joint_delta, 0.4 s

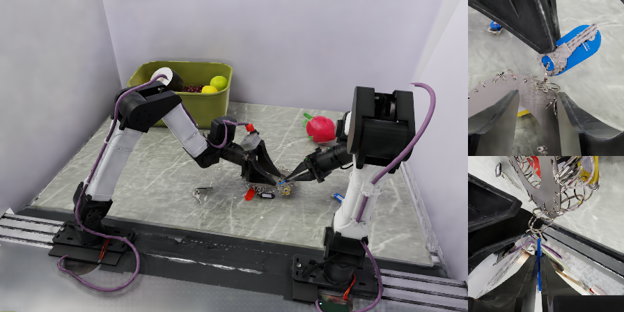R joints -4 90 47 -43 -48 34, 232 -182 93, 9 73 -68, -54 -53 -65, 4. L joints -44 127 61 54 62 19, 248 -138 77, -29 -95 -9, -94 30 -16, 31. Camera -452 -143 705, 77 14 -62, 17 -98 0

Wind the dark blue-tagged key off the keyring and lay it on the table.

R500500500500500500496 L498506502500509506499
